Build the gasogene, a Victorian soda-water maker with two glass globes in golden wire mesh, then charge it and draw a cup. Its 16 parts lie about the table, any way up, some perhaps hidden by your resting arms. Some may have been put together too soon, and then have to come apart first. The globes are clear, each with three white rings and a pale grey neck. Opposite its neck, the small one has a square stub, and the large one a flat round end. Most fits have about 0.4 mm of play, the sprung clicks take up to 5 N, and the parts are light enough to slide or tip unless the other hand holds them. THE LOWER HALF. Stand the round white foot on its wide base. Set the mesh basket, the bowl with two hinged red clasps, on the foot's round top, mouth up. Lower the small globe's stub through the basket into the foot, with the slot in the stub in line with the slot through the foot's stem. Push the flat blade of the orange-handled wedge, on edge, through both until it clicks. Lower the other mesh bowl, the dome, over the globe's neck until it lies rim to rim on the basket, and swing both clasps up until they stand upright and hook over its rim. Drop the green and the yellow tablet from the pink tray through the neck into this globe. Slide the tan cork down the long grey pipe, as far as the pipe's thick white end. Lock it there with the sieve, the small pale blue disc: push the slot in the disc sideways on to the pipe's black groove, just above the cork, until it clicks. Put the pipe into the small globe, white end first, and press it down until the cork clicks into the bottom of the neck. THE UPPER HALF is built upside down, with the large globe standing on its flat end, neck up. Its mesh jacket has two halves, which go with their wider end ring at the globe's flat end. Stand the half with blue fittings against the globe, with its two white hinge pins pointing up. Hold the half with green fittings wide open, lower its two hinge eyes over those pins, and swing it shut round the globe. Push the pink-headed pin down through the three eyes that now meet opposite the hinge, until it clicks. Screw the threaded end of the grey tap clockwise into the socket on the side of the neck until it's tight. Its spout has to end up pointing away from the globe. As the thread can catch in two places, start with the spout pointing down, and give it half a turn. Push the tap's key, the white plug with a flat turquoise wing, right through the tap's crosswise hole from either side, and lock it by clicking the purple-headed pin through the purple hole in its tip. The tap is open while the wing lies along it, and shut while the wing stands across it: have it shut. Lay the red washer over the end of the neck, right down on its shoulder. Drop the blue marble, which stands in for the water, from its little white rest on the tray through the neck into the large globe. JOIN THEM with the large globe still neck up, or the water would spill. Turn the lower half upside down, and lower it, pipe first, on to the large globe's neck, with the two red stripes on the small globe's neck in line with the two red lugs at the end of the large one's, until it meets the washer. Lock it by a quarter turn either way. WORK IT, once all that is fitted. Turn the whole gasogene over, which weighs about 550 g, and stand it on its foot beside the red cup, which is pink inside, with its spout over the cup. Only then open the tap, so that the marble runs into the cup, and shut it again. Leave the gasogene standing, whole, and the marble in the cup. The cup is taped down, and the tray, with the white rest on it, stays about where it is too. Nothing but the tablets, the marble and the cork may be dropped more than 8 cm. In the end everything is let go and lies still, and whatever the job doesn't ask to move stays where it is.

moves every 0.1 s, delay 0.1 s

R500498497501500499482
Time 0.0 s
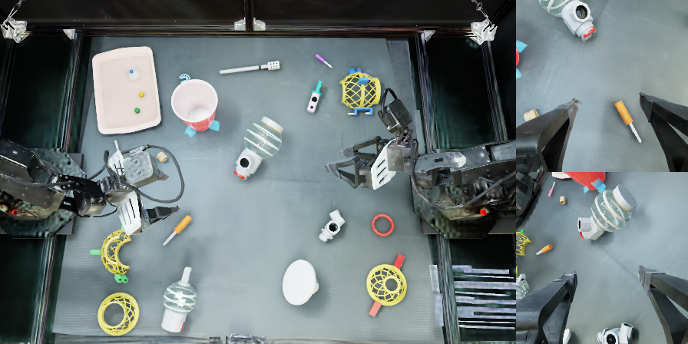C574 R541695315424559528562552558060 L458705299568572516535487407060

R500496494502499498482
R498491485503497497489
R495485479505496496500
R493482471507495494500
R493482466508495493500
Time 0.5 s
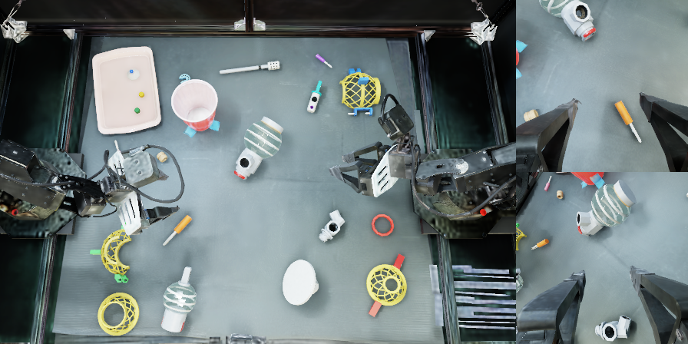C574 R542693310428563530565544562043 L458705299568572516535487407060

R494486460509494491500
R494488457510494490500
R495491465508495492500
R494495464508495492500
R494499462509495491500
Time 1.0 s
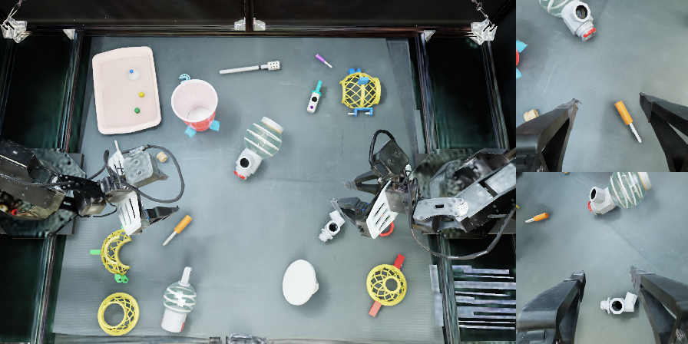C574 R540691295436569534565526571043 L458705299568572516535487407060

R495500462509494491500
R495503461509494491500
R495505460509494491500
R496506462508494492500
R496508462508494493500
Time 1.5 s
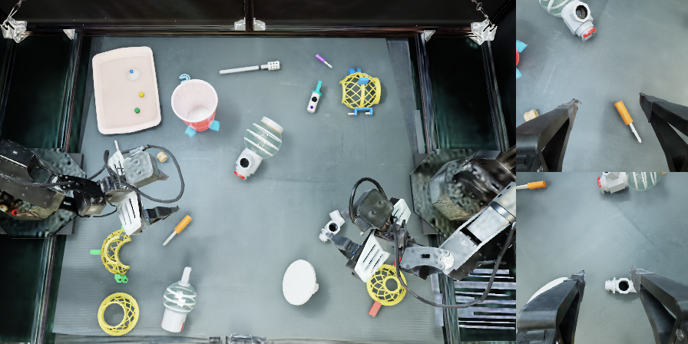C574 R539695279444573540562504579043 L458705299567572516535487407060

R495510461508495492500
R496509465506495493500
R496511466506495493500
R496515465507496493500
R497511470505496495500
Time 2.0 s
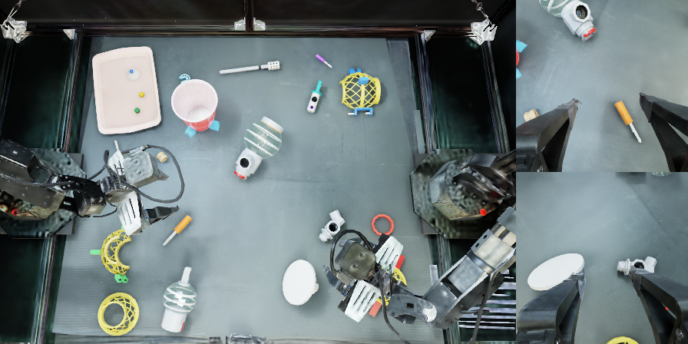C574 R538703266452574547556485581043 L458705299567572516535487407060

R498514470505496495500
R497516471505496495500
R497514473504496496500
R498512476503496497500
R498509479502497497500
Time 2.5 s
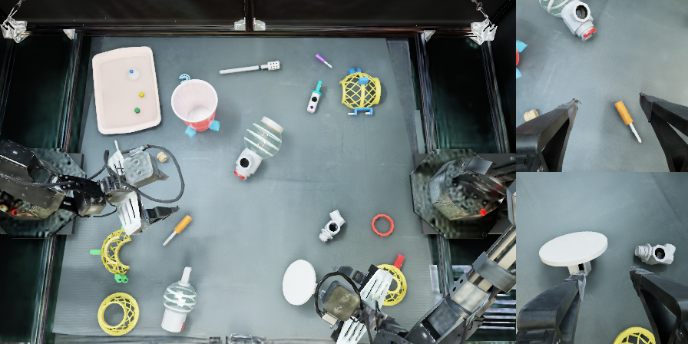C574 R537712256456574551550472582043 L458705299567572516535487407060

R498507482501498498500
R498504483500498499500
R498502486500498499500
R499499487
R499498489500498500500
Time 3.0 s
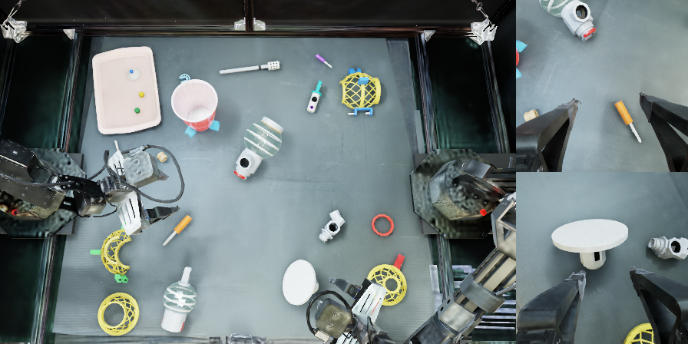C574 R537717252459574553547467582043 L458705299567572516535487407060

R499498488
R499499488500498500500
R499499488
R498496489
R499494491
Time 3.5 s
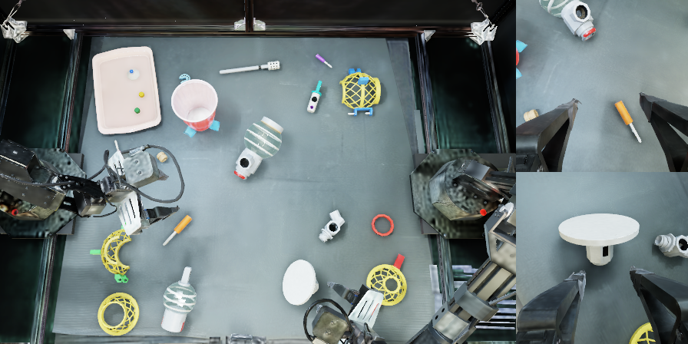C574 R537720250460573555545464582043 L458705299567572516535487407060

R499492493
R499492493
R499492493
R499492493
R499492494
R499494496
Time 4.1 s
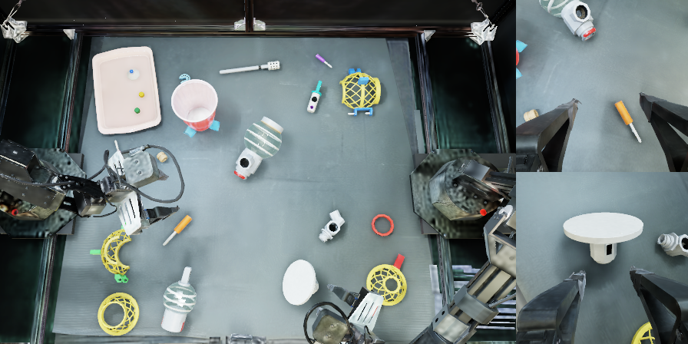C574 R537720249459574554545465582043 L458705299567572516535487407060

R499494498
R499496499
R499497499
hold
hold
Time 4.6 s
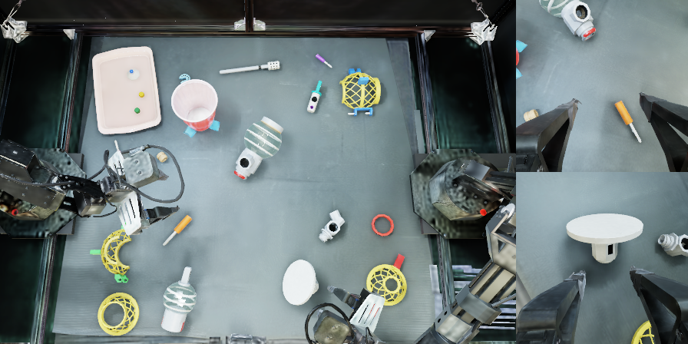C574 R537718248458574553545466583043 L458705299567572516535487407060

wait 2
R500501502497498501509
R500501503495496501509
R501504507490492502506
R502507511486489503500
R502508514484488504500
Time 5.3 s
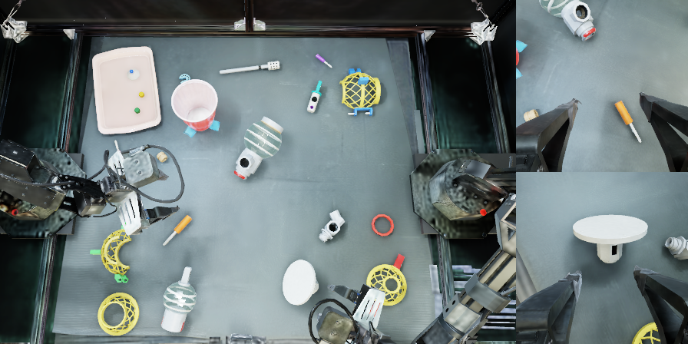C574 R537718248452577542539475589051 L458705299567572516535487407060

R502509516484488503500
R502509514487490502500
R502509512490492501500
R503509509496496500500
R503508507
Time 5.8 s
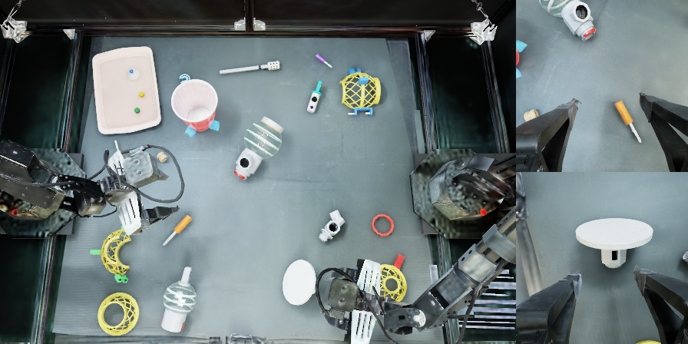C574 R536718251442580515524499597051 L458705299567572516535487407060

R502511507
R500513508
R497518508
R494523510502501498500
R493526511502501497500
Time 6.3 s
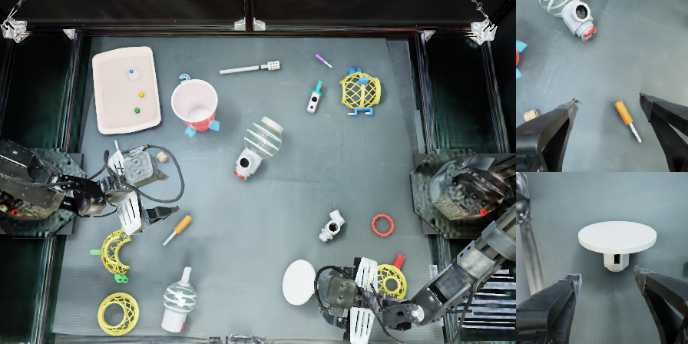C574 R535719251441580514523500597051 L458705299567572516535487407060

R494525511502501497500
R497521510502501497500
R498519509502501497500
R499519509502501497500
R498518509502502497500
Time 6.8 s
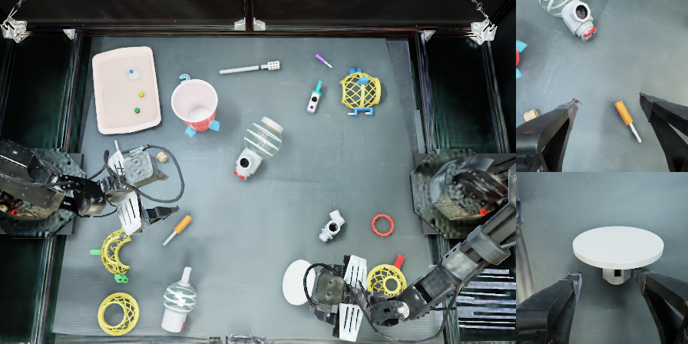C574 R531724252442580514523500597051 L458705299567572516535487407060

R498517508502502498500
R498516507
R499514506
R499513506
R500511506
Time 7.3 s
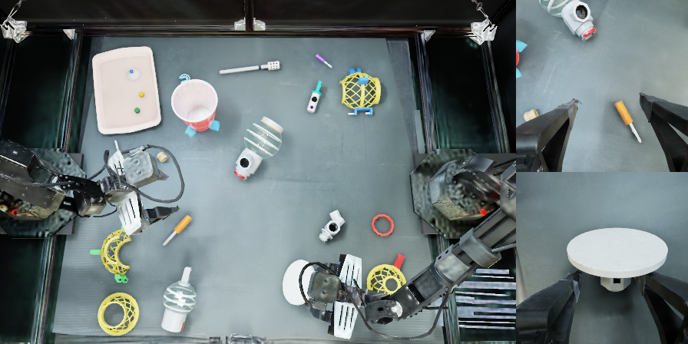C574 R530727253442580515524499597051 L457705299567572516535487407060

R501510506
R501509505
R501510505
R501510505
R501507504
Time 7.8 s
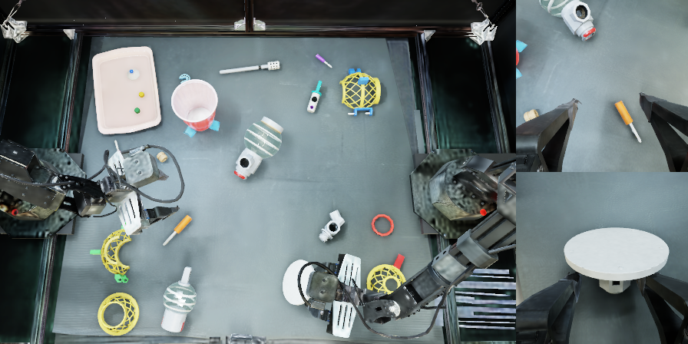C574 R530728254442580516524498597051 L457705299567572516535487407060

R501504503
R501502502
R501502501
hold
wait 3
R501500501500500500460
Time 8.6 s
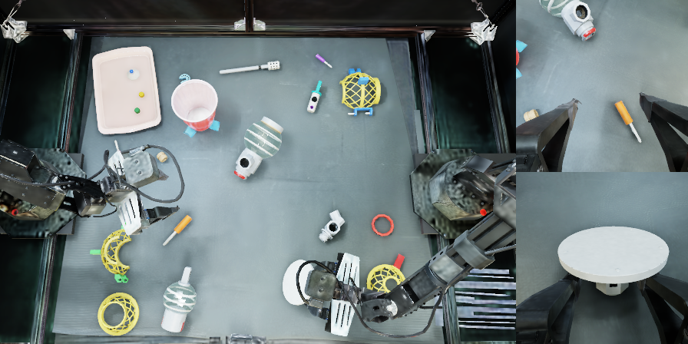C574 R530730255443581516525498597051 L457705299567572516535487407060

R501500501500500500460
R501500500500500500462
R501500500500499500468
R501500500500499500468
R501500500500500499468
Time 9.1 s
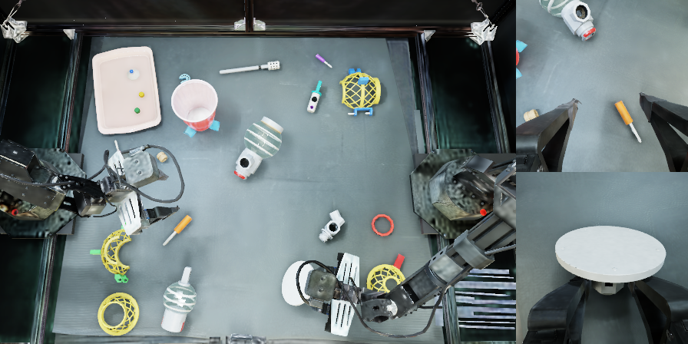C574 R530730255443581516524498597032 L457705299567572516535487407060

hold
hold
hold
hold
hold
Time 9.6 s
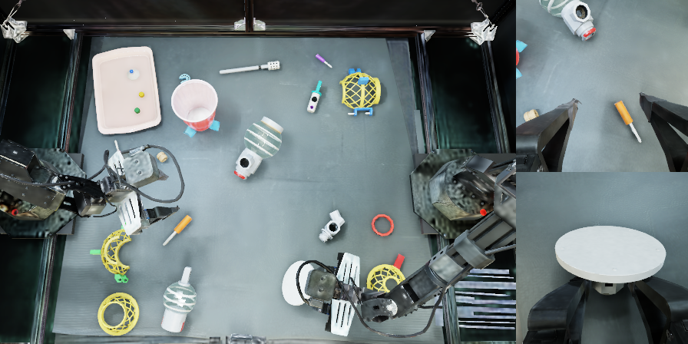C574 R530730255444581516525498597032 L457705299567572516535487407060

hold
R499494500
R499487500
R498478499
R496469498
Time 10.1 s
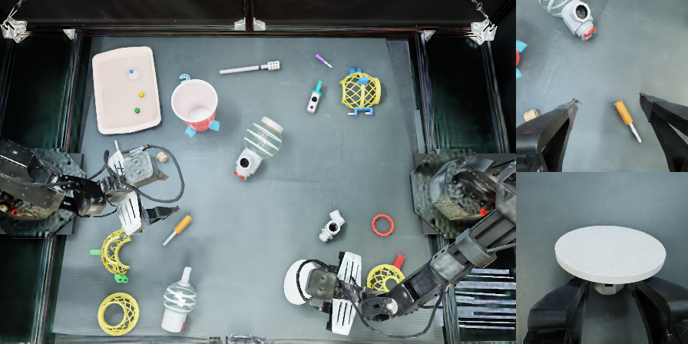C574 R531728256446582517525496597032 L457705299567572516535487407060

R495468496498500503490
R495472496498500503490
R495481496
R496488495
R496492496
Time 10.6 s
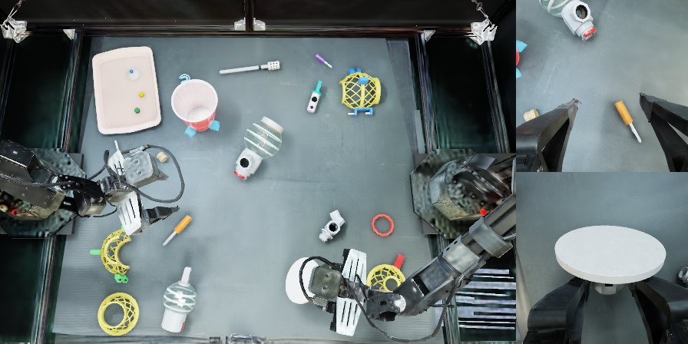C574 R531720256445582517525497597032 L457705299567572516535487407060

R495492495
R495492496
R495493495
R496494496
R498496498
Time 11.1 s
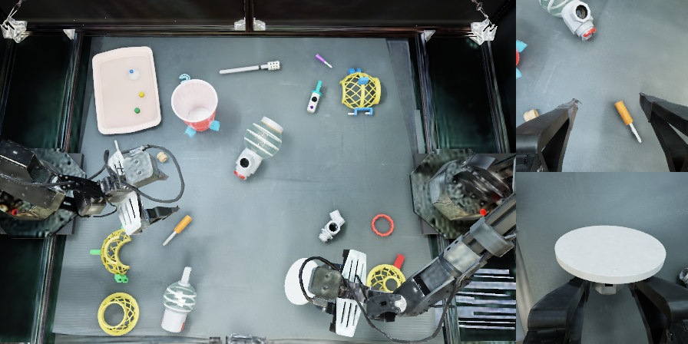C574 R531719255444581516525498597032 L457705299567572516535487407060

R499498499
hold
hold
hold
R498498501499505499490
R497496503497509499490
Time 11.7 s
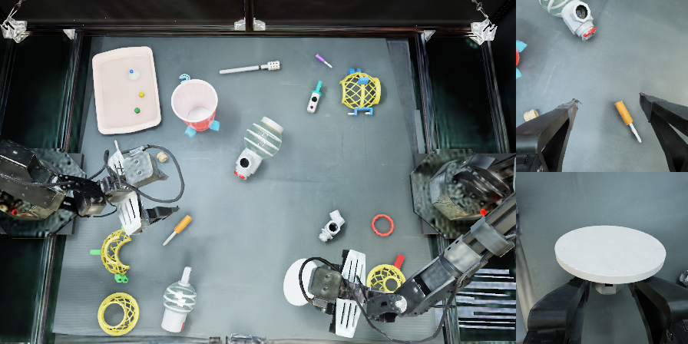C574 R530718255444581516525498597032 L457705299567572516535487407060

R494492506493519498490
R491490509490528497490
R488487511488535497490 L504499496505501501492
R487487512487538496490 L508498493510501502492
R488488512486539495490 L520492482521503504495
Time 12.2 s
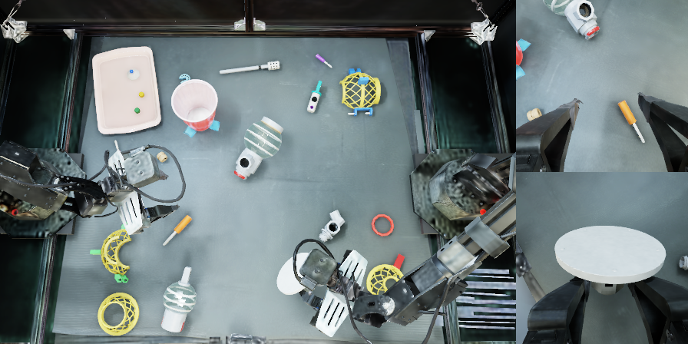C574 R525711257454586524562511578032 L458706299565573520537493407053

R487488512486540495490 L529488472529505505500
R487488512486541495490 L535485465537506506500
R487487511485541495490 L537483464540507506500
R487486511485541495490 L539482463542507506500
R487486510485540495490 L540481463542506506500
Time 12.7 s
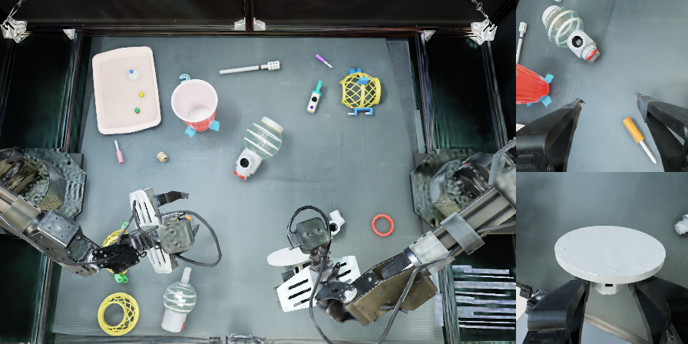C574 R519703262476594525596519522032 L471702289559562553525548416052

R486486510485540495490 L539481462542506506500
R487487510485540495490 L538480462542505506500
R486486509485540495490 L537479462540505505500
R486485508485540495490 L536479462538505504500
R486486508485539495490 L533478464535505503500
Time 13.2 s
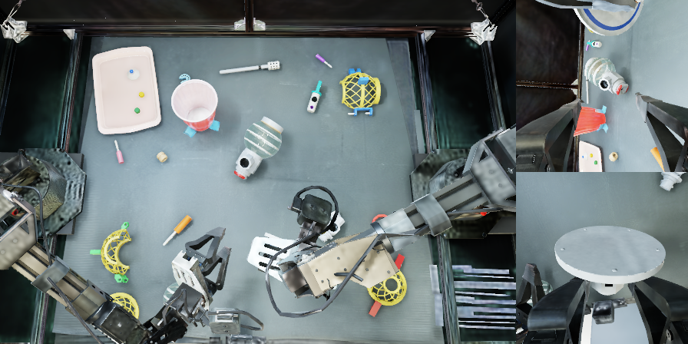C574 R512695266493599511590511458032 L488696275557527577506592462052

R487487507486537495490 L530478466532505502500
R490490505489528496490 L523480473524504501500
R493494503491520497490 L516481478517504499500
R497499500495510498490 L509483486508503497500
R499502499497504498490 L503485491502502497500
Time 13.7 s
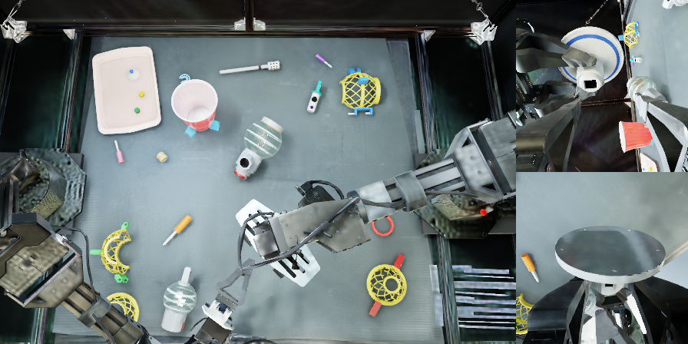C574 R507689269499600498567499425032 L498692267560503580497600499052

R500503498 L500485493499501496500
R500504498 L500485494498501496500
R501504499 L500486494498501497500
R501504499 L500486494498501497500
R500502500 L499488495498501497500
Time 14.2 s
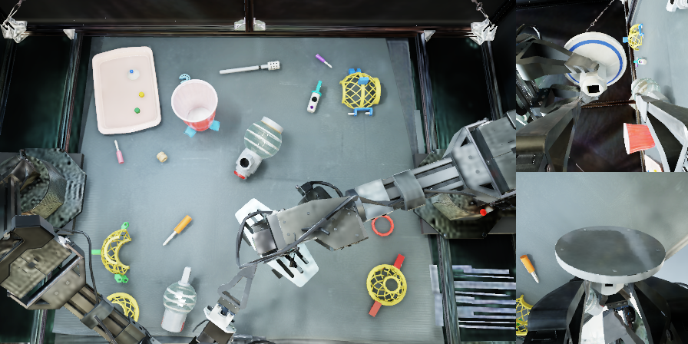C574 R507690269499600496566498425032 L499691266561502579498600499052

R500502500 L499490497
L500491500
L500492500
L500495500
L500498500
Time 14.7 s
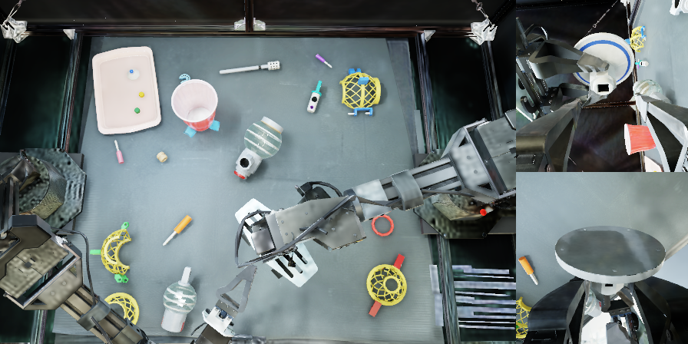C574 R507690269500600496566497425032 L499689265561502579500600498052

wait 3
L502500503
L505500505
L510500509
L514500514500499500500
L513500514
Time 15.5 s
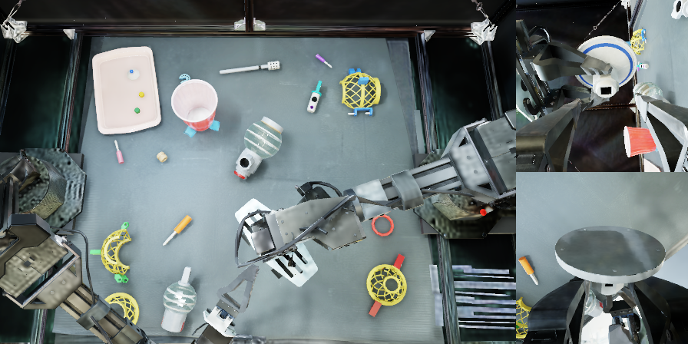C574 R507690269500600496566497425032 L500689265562502578501600497052

L511500515
L509502513
L508503511
L507503511
L507502511
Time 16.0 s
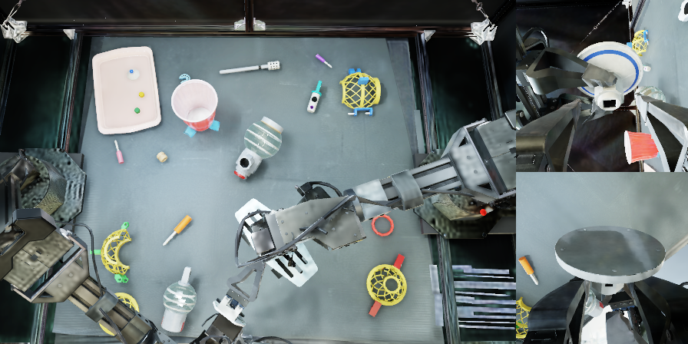C574 R507690269500600496566497425032 L504688269562502579501600497052

L507503512
L506503511
L505502510
L504502509
L503502507
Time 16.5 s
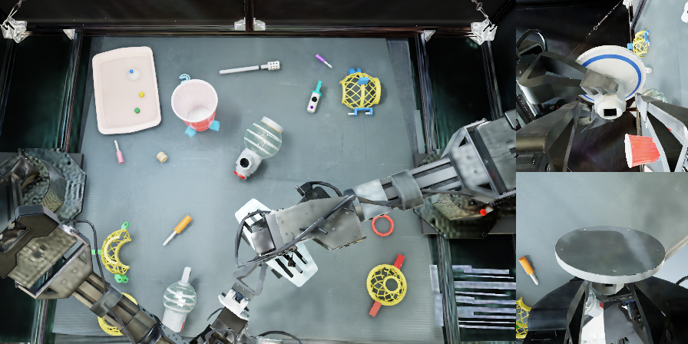C574 R507690269500600496566497425032 L506688271562502579501600497052

L502502506
L501502506
L501502506
L501502506
L501502505
L501502504
L499502501
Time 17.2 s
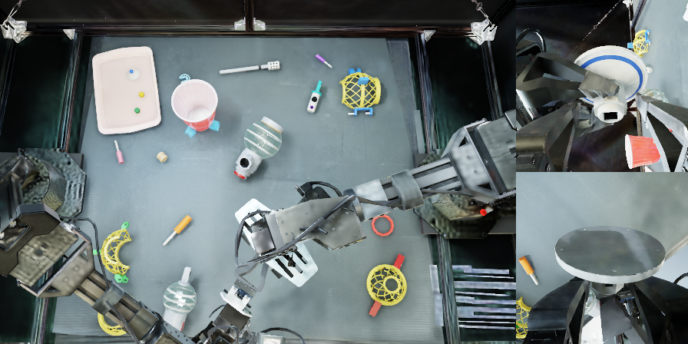C574 R507690269500600496566497425032 L506688273561502579501600497052

hold
hold
hold
hold
L500500499500500500460
L500500499500500500460
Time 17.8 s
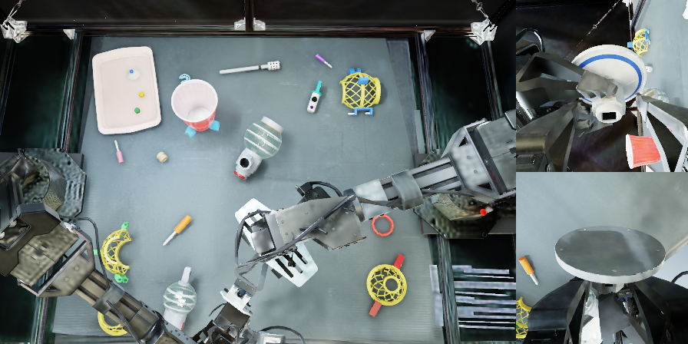C574 R507690269500600496566497425032 L506689273561502579501600498038

L500501500500500500462
L500502500500500500469
L500500500500500500469
L500501500500500500469
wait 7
R500499499500500500514
R500500500500500500510
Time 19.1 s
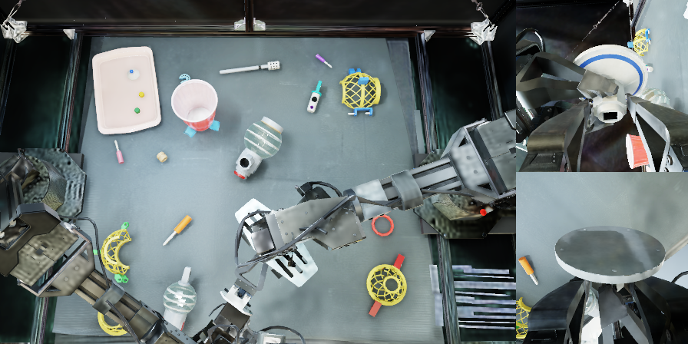C574 R507690269500600496566497425033 L506688273561501579501600498032

R500500500500500500508
hold
R500496500
R500493500
R499482500
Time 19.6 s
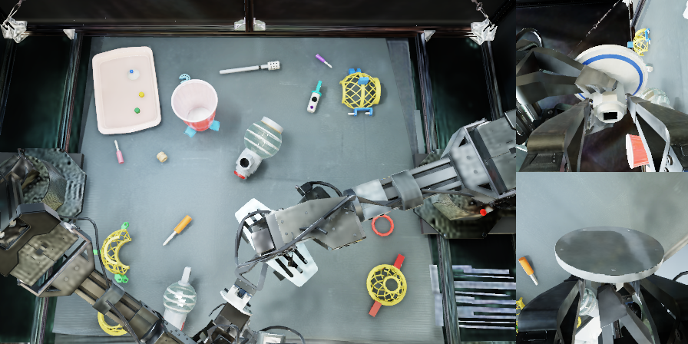C574 R507689269501600496566497425042 L506689273561502579501600498032

R499472500
R500469500
R500470500
R500481500
R499491500
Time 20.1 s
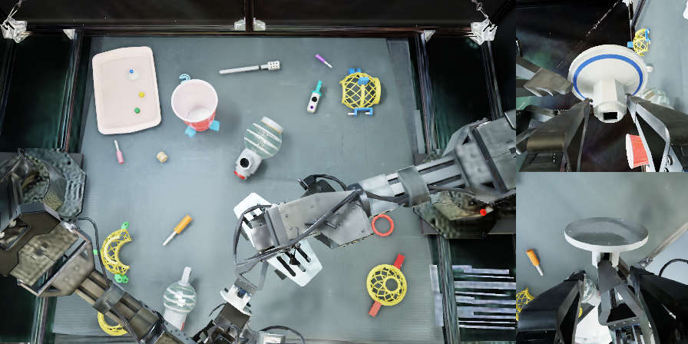C574 R507678269501600496566497425042 L506689273561502579501600498032

R500497499
R499498499
hold
hold
hold
hold
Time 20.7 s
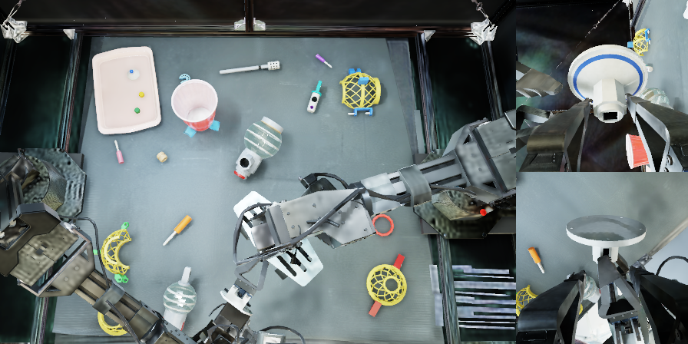C574 R507678269500600496566497425042 L506689273561502579501600497032

hold
L500502499500502503490
L501504498500504507490
L500508496500508514490
L500507494499511519490
L500507492497513524490
L499509490497515526490
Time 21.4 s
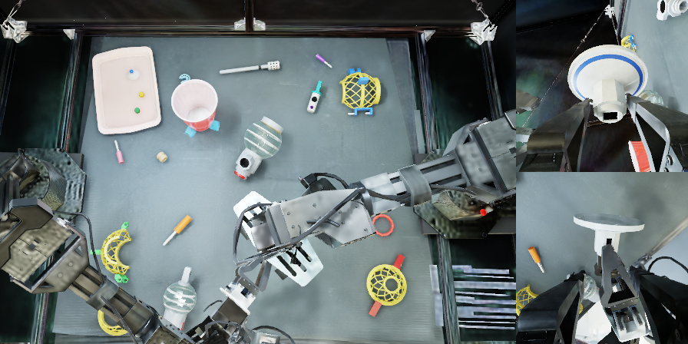C574 R507677269500600496566497425042 L508694272568517571476597499032

L498512490497516527490
L499513490497516527490
L499513490496515527490
L500513494496514527490
L500512496496513526490
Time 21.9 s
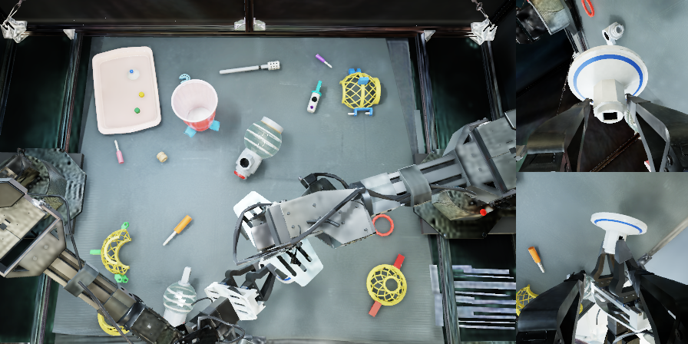C574 R507677269500600496566497425042 L509701267570547555441580507032

L500512495496513526490
L501511493495513526490
L502509490495513525490
L502508490494513525490
L502509490494513526490
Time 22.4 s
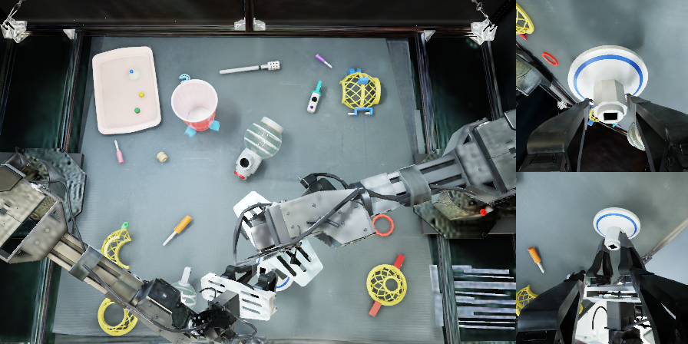C574 R507678269500600496566497425042 L509710264551577538414545524032

L502514489495513527490
L501518490496513529490
L500518489496513528490
L501517490496513526490
L501513491496510520490
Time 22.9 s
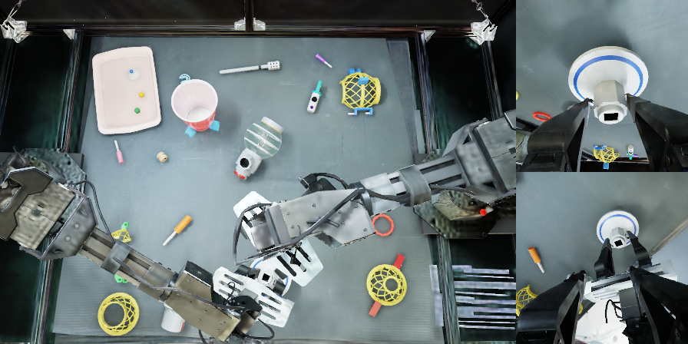C574 R507678269500600496566497425042 L510718260521594526410507544031

L501508493496506515490
L501503495497503508490
L502501496498502503490
L502499496
L503499496
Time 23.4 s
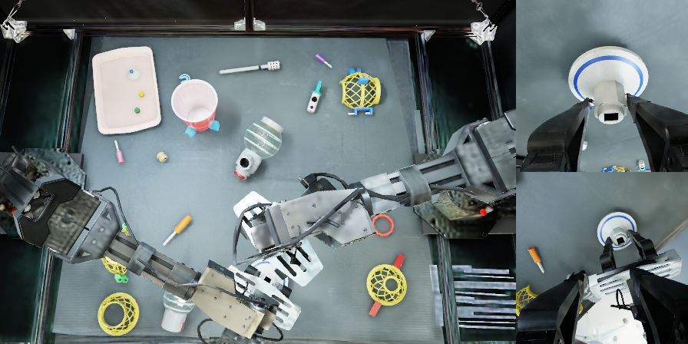C574 R507678269500600496566497425042 L510721259510597524412497548031

L503499496
L502499497
L501499498
L501499499
hold
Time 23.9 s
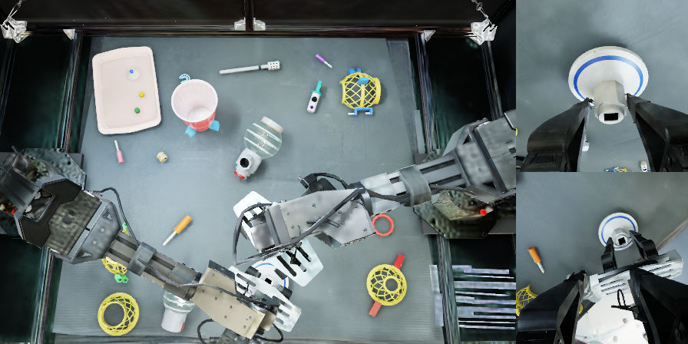C574 R507678269500600496566497425042 L510721258510597523413497549031

hold
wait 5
L501500500500495500490
L500502500500491500490
L499507501500481500490
L499511502500473500490
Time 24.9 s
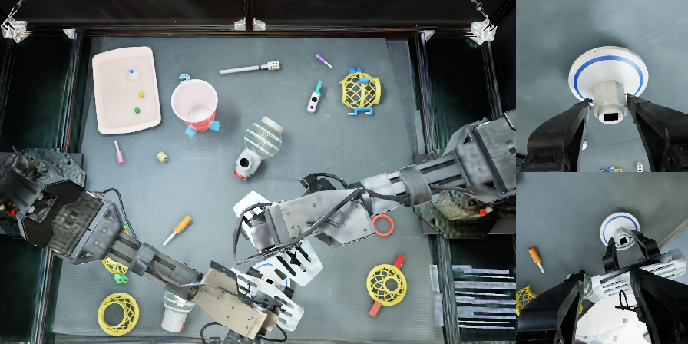C574 R507678269500600496566497425042 L511721258508597523408499539031

L499512502500471500490
L498512501501472500490
L498512501501479501490
L498511501501486501490
L499509501500493501490
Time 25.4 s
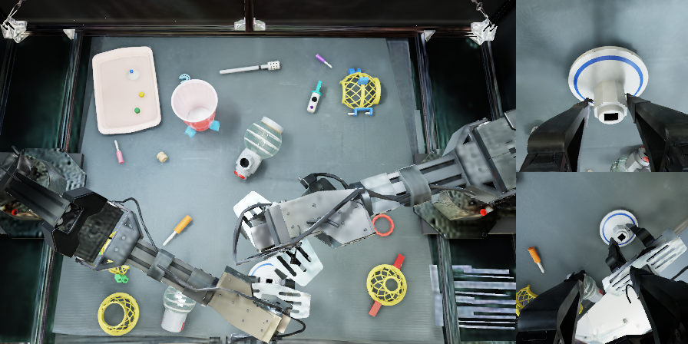C574 R507678269500600496566497425042 L510724260500597525400499505031

L499506501
L499504501
L499504500
L499503499
L499503500
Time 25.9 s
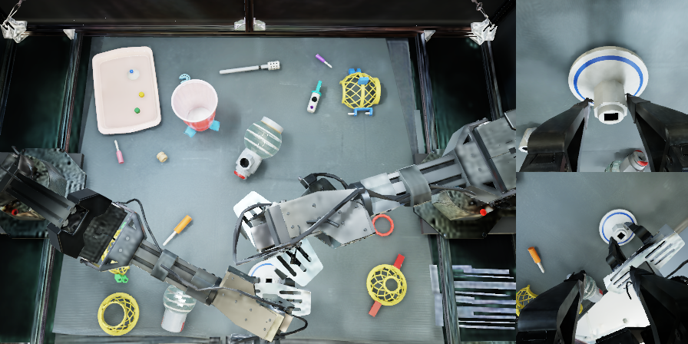C574 R507678269500600496566497425042 L510726260499597524400499501031

L499502501
L499502501
L498502500
L499502501
L499502501
L498502500
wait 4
L500500500500500500517
L500500500500500500517
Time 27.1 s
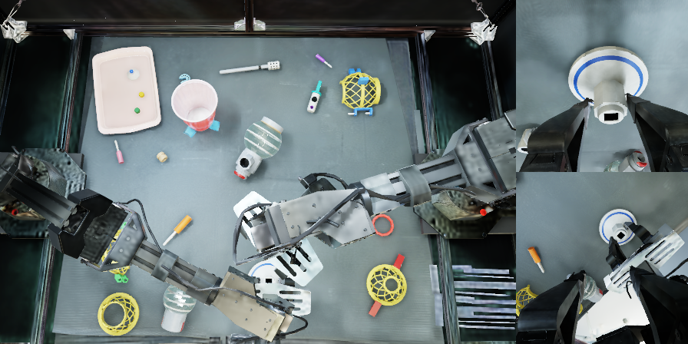C574 R507678269500600496566497425042 L509726260499597525400499500032

L500500500500500500514
hold
L500495499
L500492498
L501481494
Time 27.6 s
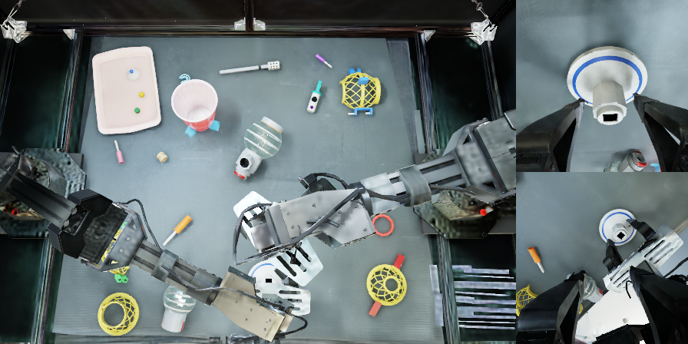C574 R507678269500600496566497425042 L509726260498597525400498500047

L502470491
L502467489
L501470489
L500481490
L499490491
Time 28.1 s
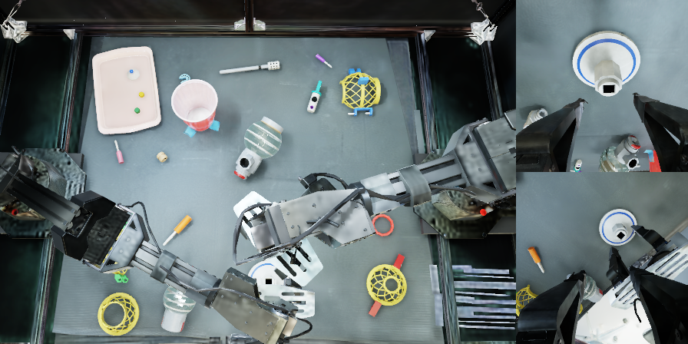C574 R507678269500600496566497425042 L509716259498597525400498498047

L500497493
L501497494
L501497494
L501497494
L500499495
